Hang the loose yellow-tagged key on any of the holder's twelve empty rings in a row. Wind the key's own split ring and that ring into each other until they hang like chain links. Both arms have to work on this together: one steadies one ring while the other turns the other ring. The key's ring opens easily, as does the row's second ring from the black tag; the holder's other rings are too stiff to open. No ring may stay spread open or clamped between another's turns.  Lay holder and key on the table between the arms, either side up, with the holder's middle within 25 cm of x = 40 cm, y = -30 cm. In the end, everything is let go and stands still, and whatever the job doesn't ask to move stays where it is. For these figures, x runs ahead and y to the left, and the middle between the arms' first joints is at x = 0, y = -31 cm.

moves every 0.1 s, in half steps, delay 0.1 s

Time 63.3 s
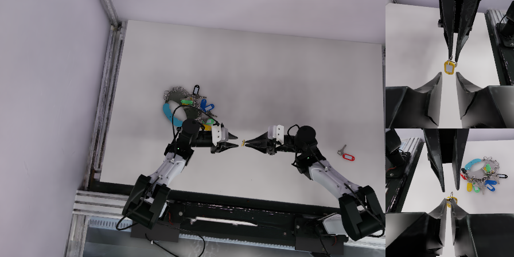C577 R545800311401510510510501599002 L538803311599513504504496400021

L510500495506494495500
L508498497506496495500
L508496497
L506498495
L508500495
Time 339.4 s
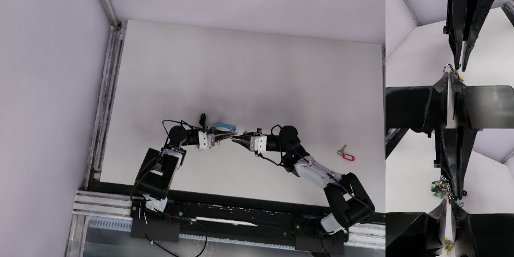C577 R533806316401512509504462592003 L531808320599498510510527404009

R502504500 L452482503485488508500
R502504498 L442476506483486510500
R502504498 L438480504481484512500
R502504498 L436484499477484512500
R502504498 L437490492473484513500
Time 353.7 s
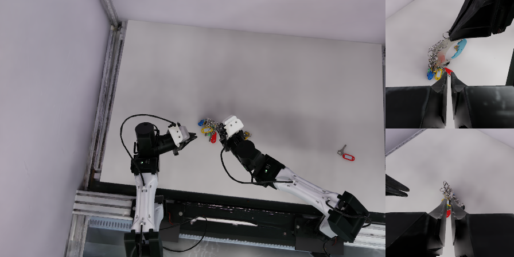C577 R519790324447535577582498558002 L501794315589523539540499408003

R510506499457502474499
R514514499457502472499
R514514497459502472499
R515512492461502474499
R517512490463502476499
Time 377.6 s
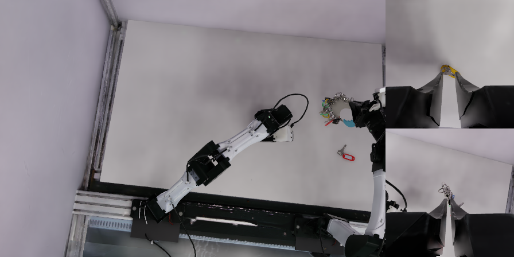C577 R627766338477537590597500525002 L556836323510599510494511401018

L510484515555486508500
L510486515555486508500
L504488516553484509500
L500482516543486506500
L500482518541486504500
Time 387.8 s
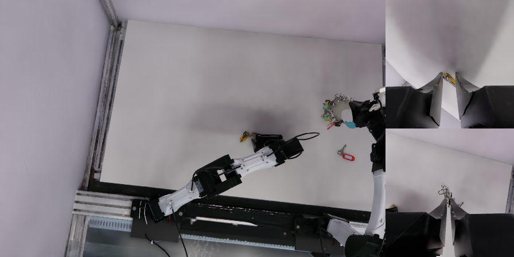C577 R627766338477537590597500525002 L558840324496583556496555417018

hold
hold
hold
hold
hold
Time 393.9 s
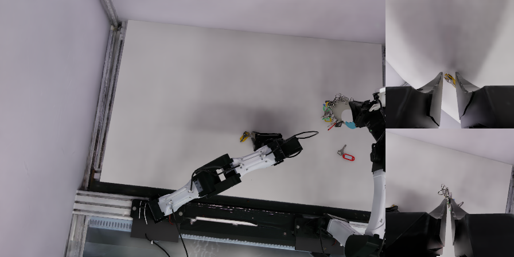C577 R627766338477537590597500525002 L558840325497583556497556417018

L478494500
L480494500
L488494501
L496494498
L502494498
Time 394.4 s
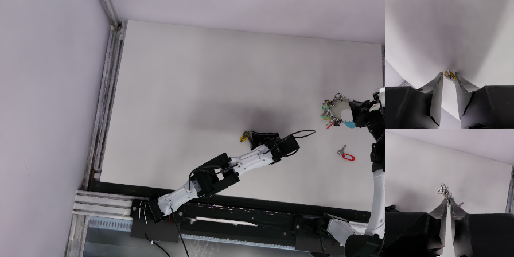C577 R627766338477537590597500525002 L555840326496583555496555417018

L502494498
L502494498
L502496498
L502496498
hold
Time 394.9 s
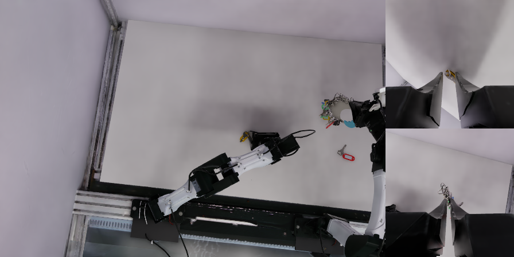C577 R627766338477537590597500525002 L555840326496583555496555417018

hold
hold
hold
hold
hold
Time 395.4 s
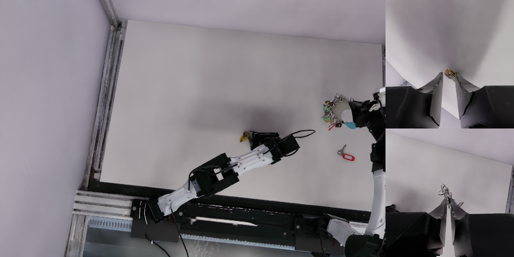C577 R627766338477537590597500525002 L555840326496583555496555417018

hold
hold
hold
hold
hold
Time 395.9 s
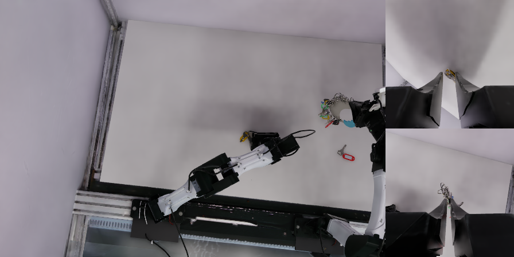C577 R627766338477537590597500525002 L555840326496583555496555417018

hold
hold
hold
hold
hold
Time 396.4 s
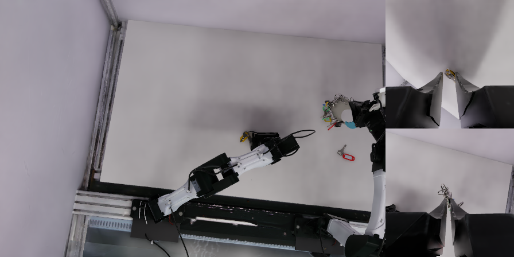C577 R627766338477537590597500525002 L555840326496583555496555417018

hold
hold
hold
hold
hold
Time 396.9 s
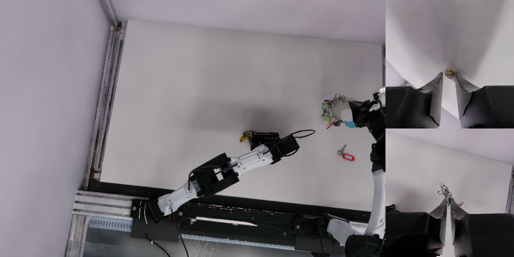C577 R627766338477537590597500525002 L555840326496583555496555417018

hold
hold
hold
hold
hold
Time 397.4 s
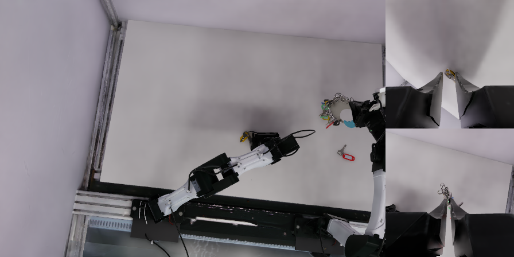C577 R627766338477537590597500525002 L555840326496583555496555417018

hold
hold
hold
hold
hold
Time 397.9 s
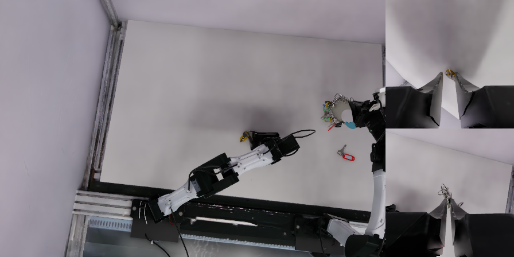C577 R627766338477537590597500525002 L555840326496583555496555417018

hold
hold
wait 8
L500500500500500500494
L500500500500500500494
L500500500500500500495
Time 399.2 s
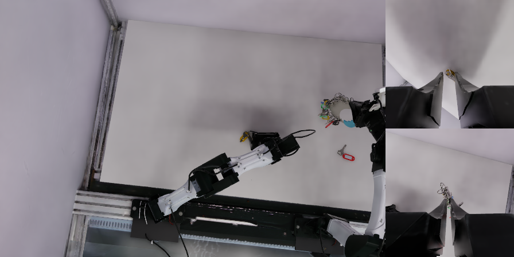C577 R627766338477537590597500525002 L555840326496583555496555417013

hold
hold
hold
L500500500500500500495
L500500500500500500495
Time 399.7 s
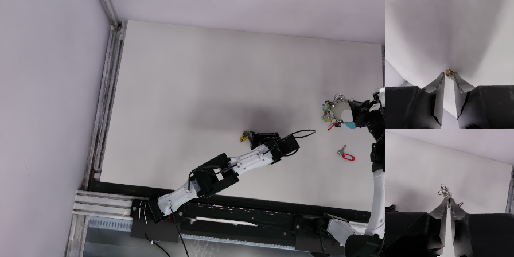C577 R627766338477537590597500525002 L555840326496583555496555417011

hold
hold
hold
hold
L500500500500500500494
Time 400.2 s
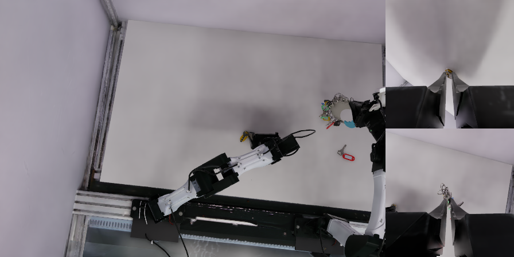C577 R627766338477537590597500525002 L555840326496583555496555417006

L500500500500500500494
hold
hold
hold
hold
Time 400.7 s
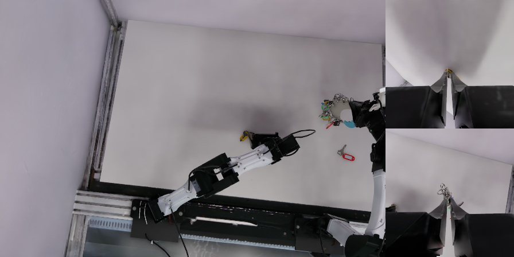C577 R627766338477537590597500525002 L555840326496583555496555417003

hold
hold
hold
hold
hold
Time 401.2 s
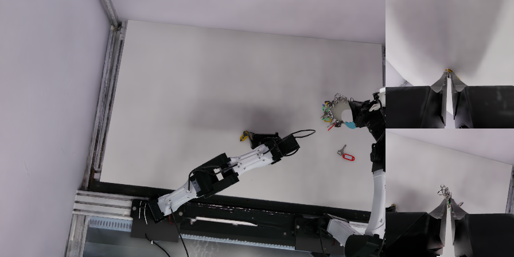C577 R627766338477537590597500525002 L555840326496583555496555417003

hold
hold
hold
hold
hold
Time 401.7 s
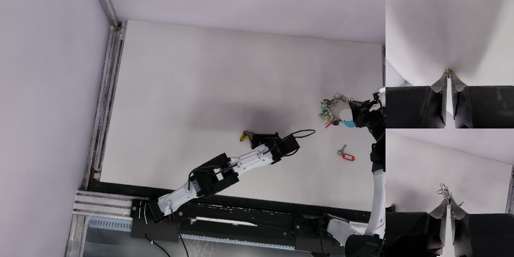C577 R627766338477537590597500525002 L555840326496583555496555417003

hold
hold
hold
hold
hold
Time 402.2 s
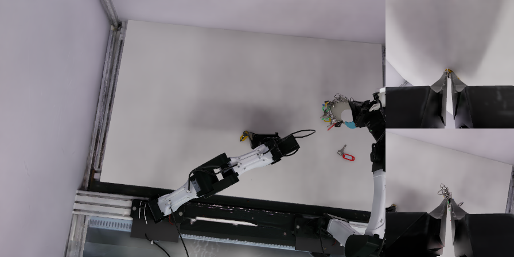C577 R627766338477537590597500525002 L555840326496583555496555417003

hold
hold
hold
hold
hold
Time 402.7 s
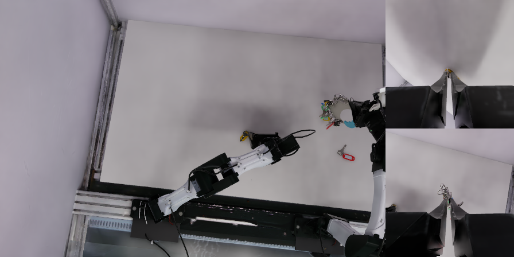C577 R627766338477537590597500525002 L555840326496583555496555417003

hold
hold
hold
hold
hold
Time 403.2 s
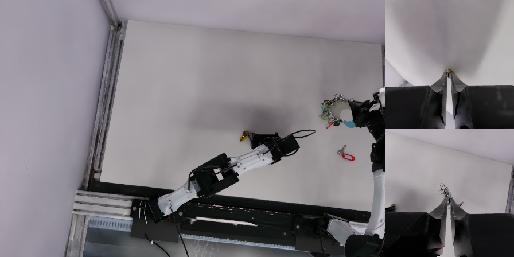C577 R627766338477537590597500525002 L555840326496583555496555417003

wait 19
R500510500502500502500 L500500500494500499497
R500520500 L500500502488500499497
R500532500506500501500 L500498502478500498497
R496540496506500503500 L498500502470500499497
R496538496510500503500 L490508501460500502497
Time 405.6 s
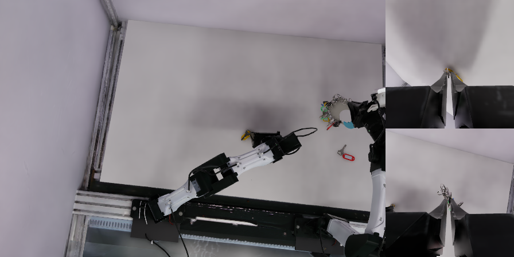C577 R627771339477537590597500525002 L557837326499585553498553415003

R496530496514498503500 L486522497454500507497
R496526498518498502500 L483536490449502509497
R498528498519498504500 L480546482443504514497
R500532500517500504500 L477546476441504514497
R502528500517500504500 L477542476445504514497
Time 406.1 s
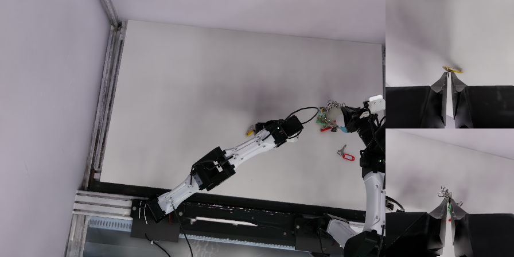C577 R626782338476532591597500526002 L559833330501595532501532405003

R502516500514500503500 L475538472453504513497
R502512500512500503500 L473538471457504513497
R502508500510502503500 L477538470461504512497
R504512498508502503500 L481536474465504510497
R504514496506502503500 L480538478467502509497
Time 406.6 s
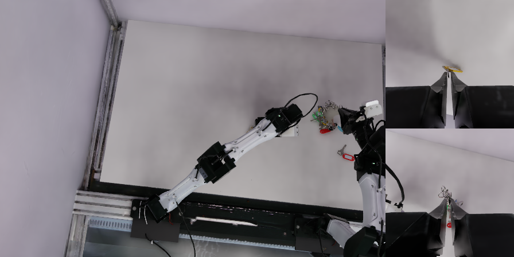C577 R626786338475527593597499526002 L558833330500599516500516401003

R504516496506502503500 L478536478469502509497
R504518496504502504500 L480534480469502509497
R504520496504502504500 L482534480469502509497
R506518495 L482536478473502509497
R506518495 L477538474475502511497
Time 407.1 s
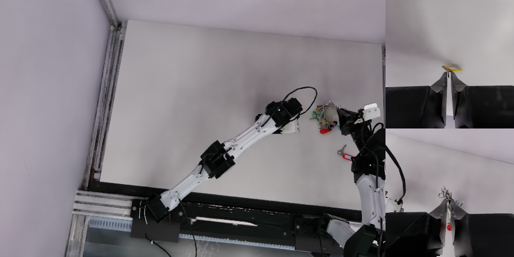C577 R625788338475523594597498526002 L559832331502600509500509400003

R506516495 L471538469475502515497
R504516496 L479534476481502510497
R504516496 L484534482483502508497
R506516495496502504500 L484534484485502508497
R504516496496502504500 L489524489490500505497
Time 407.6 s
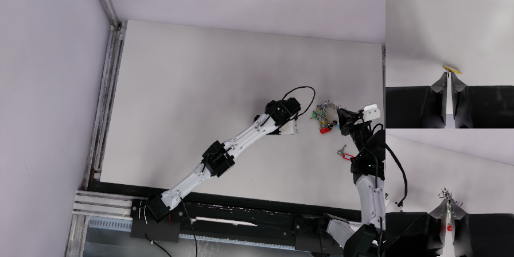C577 R626788338475522594597498526002 L557834328498600502499502400003

R504514496 L493516495494500505497
R500512496 L498508496
R498510498 L506496503
R498506498 L506492503
R498506498 L506490503
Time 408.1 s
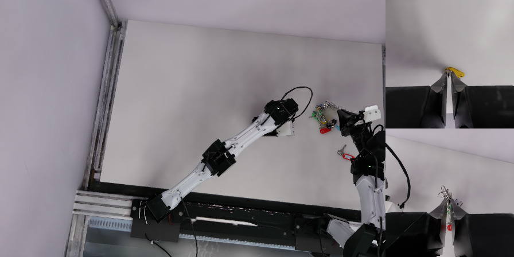C577 R626789338476522595597499525002 L555837327495600498499498400003

R500506498 L504494502
R500506500
R498506500
R500504500 L498504498
R500504500
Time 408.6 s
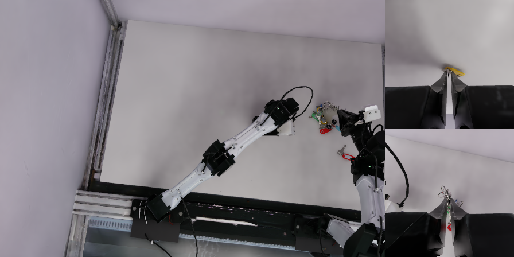C577 R626789338476522594597500525002 L555837327496600498499498400003

hold
hold
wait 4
L500500502502492498497
L502500502502486496497
L502500504503476492497
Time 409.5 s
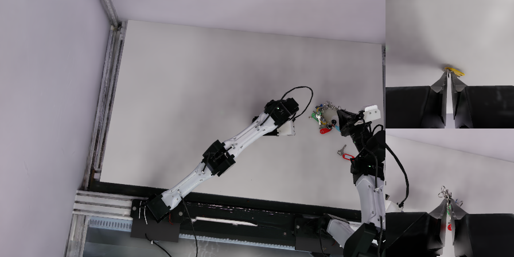C577 R626789338476522594597500525002 L555837327496600498499498400003

L502500504505468487497
L509490509508460481497
L520488520511456475497
L525488524511452473497
L524490522509450473497
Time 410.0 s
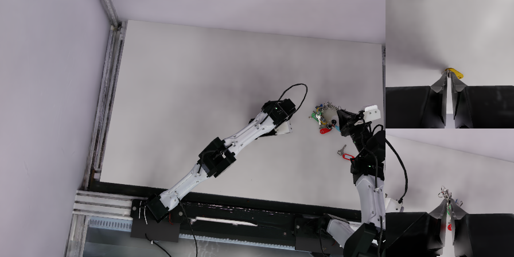C577 R626789338476522594597500525002 L553838326497600499518499402003

L524490518509452473497
L524490516509454473497
L522492514507458475497
L522492514507462475497
L519492512506472479497
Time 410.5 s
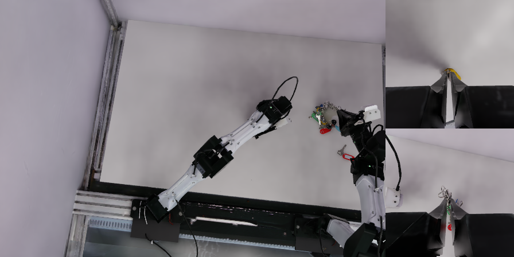C577 R626790338476523594597500525002 L555838327504600503540501408003

L517494510504480483497
R500494500 L517494510503486486497
R500492500 L515494509503490488497
R500492502 L513494509503492488497
R500494502 L513494507503494490497
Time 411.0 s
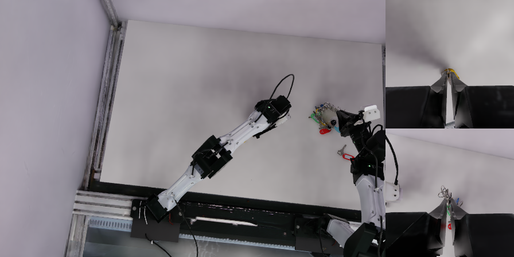C577 R626790338476524594597501525002 L556838327507600505545501411003

R500494500 L511494507501494490497
R500492500 L509494505501496492497
R500494500 L504496502
R500494500 L500496500
R500494500 L498496500
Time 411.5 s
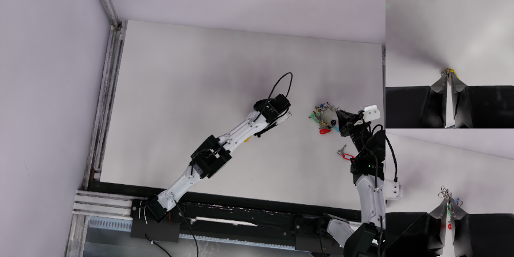C577 R626790338476524594597501525002 L557838328511599506548500412003

R500494500 L498496500
R500494500 L498496498
R500494500 L498496498
R500494500 L498496498
R500494502 L498496498
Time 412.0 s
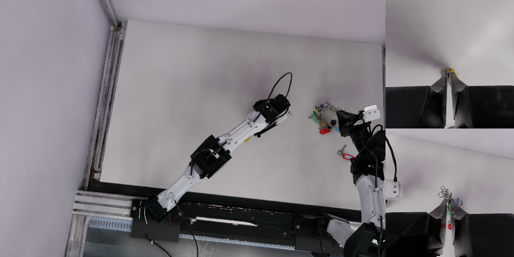C577 R626790338476524594597501525002 L557838328512599506548500412003

R500494502 L498496498
R500494500 L498496498
R500494500 L498496498
R500494500
R500494500
R500496502
R500496502
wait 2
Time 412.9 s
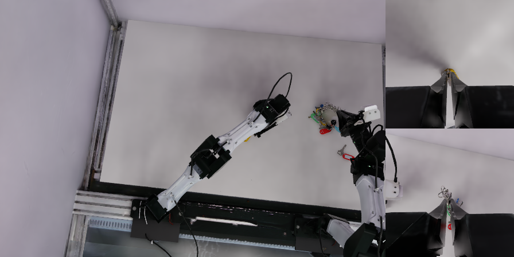C577 R626790338476523594597500525002 L557838328512599506548500412003

hold
hold
hold
hold
hold
hold
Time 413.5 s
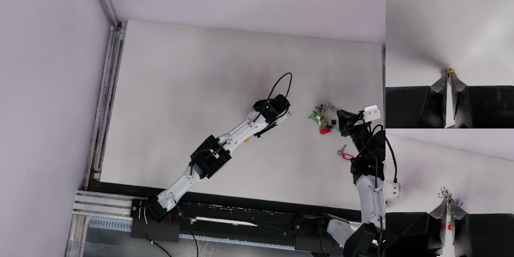C577 R626790338476523594597500525002 L557837328512599506548499412003

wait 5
L502500502500502500514
L502500502500502500505
hold
hold
L502500504
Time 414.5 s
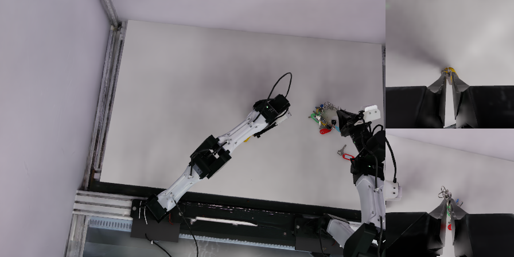C577 R626790338476523594597500525002 L557837328511599505548499412006

L502500504
L504500504
L502498504505500491500
L502498502510500485500
L500496500514500476500
L505490506519500468500
L514486517526500459500
L518488520527500455500
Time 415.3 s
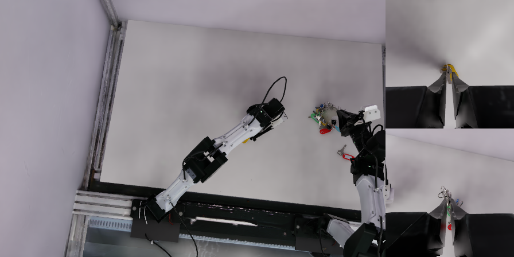C577 R626790338476523594597500525002 L554837325520598510548499412006

L520494520529500451500
L524494522531500449500
L524496522531500447500
L527492523533500446500
L529488525532500444500
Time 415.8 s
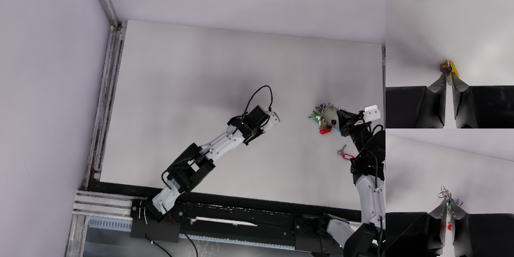C577 R626790338476523594597500525002 L552838324539590520548499412006

L529484523534500444500
L528482521532500444500
L526480521533500446500
L524480520531500447500
L522482518529498449500
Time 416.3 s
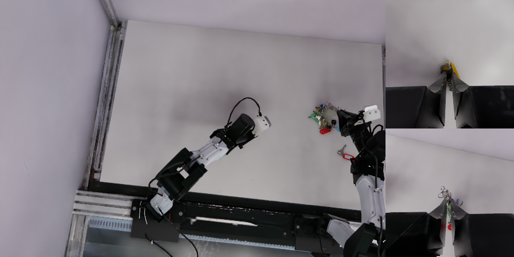C577 R626790338476523594597500525002 L553839325562571534547500412006

L517484512525498453500
L515484510522498458500
L511486509515498468500
L511488507510498477500
L511490507506498483500
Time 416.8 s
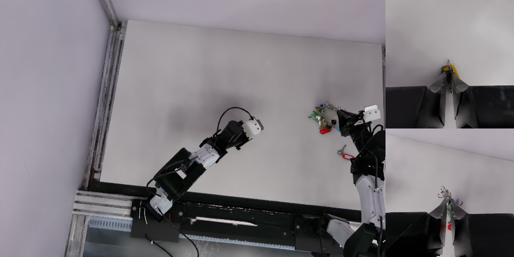C577 R626790338476523594597500525002 L554837327573555540547501412006

L506500501503498488500
L502508498499498492500
L500512496499498494500
L500512496
L500510500
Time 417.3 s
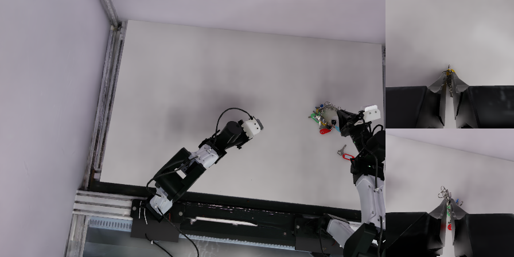C577 R626790338476523594597500525002 L555835327576550542548501412006

L502508500
L500506500
hold
hold
hold
